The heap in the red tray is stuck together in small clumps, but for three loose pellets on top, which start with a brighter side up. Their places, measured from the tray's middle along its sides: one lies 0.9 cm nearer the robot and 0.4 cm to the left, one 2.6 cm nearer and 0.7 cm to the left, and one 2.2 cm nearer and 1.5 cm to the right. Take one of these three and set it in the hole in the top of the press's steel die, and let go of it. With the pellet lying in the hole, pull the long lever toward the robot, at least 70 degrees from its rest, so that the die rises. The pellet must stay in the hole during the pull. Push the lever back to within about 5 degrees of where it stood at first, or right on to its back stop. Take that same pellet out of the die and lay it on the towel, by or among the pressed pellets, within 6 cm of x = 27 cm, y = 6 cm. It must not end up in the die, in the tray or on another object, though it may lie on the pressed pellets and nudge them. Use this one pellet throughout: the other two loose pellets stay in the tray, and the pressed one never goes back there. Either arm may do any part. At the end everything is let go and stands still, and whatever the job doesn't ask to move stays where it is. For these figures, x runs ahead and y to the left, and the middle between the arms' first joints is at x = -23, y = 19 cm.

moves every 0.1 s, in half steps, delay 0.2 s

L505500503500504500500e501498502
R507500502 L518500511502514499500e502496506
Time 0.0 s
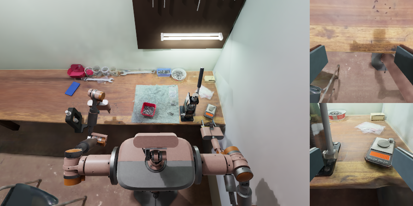C562 R604800372501536593600503498078e614776219 L399799393501600502600499499078e391780332

R507500502 L541502523502528496500e506492513
R504500502 L563504533502540493500e508486522
R504498502 L581504538503552492500e511482528
R504498502 L598504539504562489500e515478532
L614504539504570489500e519472537
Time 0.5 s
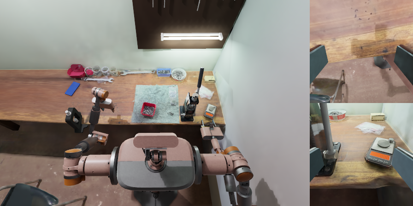C562 R604800372501535594600503498078e614776219 L410800398506600503597495475078e393778336

L624504535504574489500e520468541
L630504527505578488500e523464541
L632504518507578486500e523464541
L631506510507578486500e524460540
L627506503505578488500e526456541
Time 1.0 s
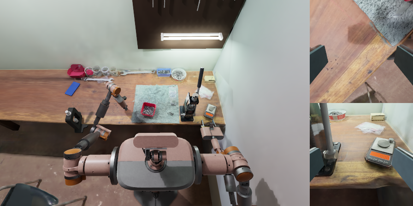C562 R604800372501535594600503498078e614776219 L437801407517599499564489424078e397771344

L618508495505572488500e527454540
L607510492505568488500e526456536
L596510488505562488500e523456533
L585510487506556489500e523458530
L570512489505550490500e521460527
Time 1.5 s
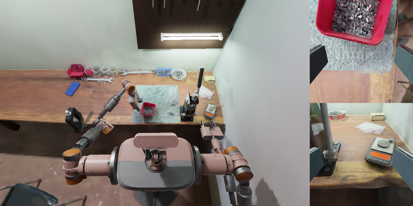C562 R604800372501535594600503498078e614776219 L472803407526596489492490401078e405760354

L559512491505542490500e520464523
L544508493505534493500e516470518
L533508495503526495500e513474515
L523506499505518496500e509480511
L511504501503510497500e502490506
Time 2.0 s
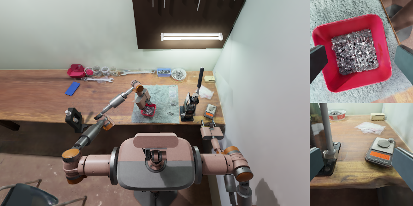C562 R604800372501535594600503498078e614776219 L488806404529594482453498412078e410751360

Le503496503
hold
hold
hold
hold
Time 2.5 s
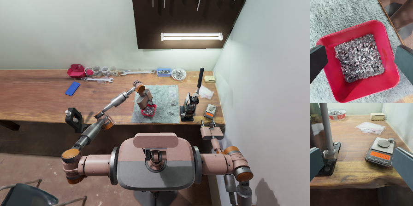C562 R604800372501535594600503498078e614776219 L491806404529594481447500415078e411749361

L499502498500500500460
L499504498500500500460
L502514496500500500460
L502524493500500500469
L502526493500500500484
L502522493500500500494
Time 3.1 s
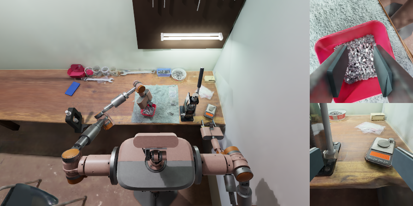C562 R604800372501535594600503498078e614776219 L491808404529594481447500415023e411749361

L502520493
L502520493
L502514496
L500512497
L500512497
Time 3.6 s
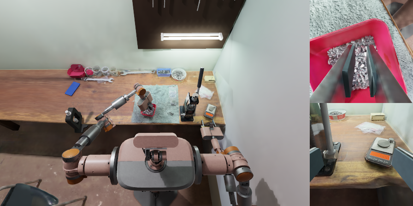C562 R604800372501535594600503498078e614776219 L492813402530594482447500415012e411752360

L500512494
L502512496
L502512496
L502510496
L500508497
